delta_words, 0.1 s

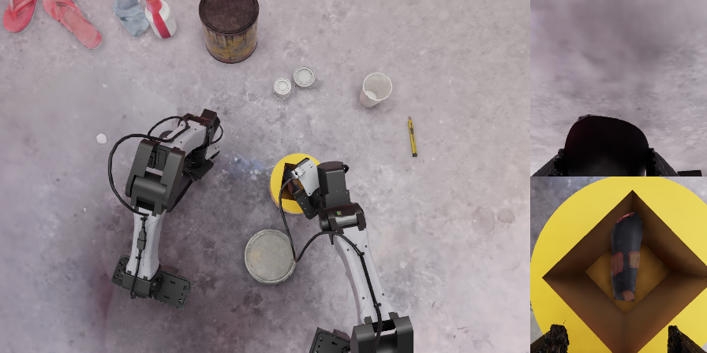R 100 1024 105, -28 90 33, 82 4 57, 48. L -239 1209 169, -28 89 -36, 80 1 -61, 35. Camera 1291, -1 99 13, 100 1 0

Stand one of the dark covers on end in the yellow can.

R right 7 up 11 near 4 tipright 2 close 1 L right 3 up 17 tipright 1 close 4
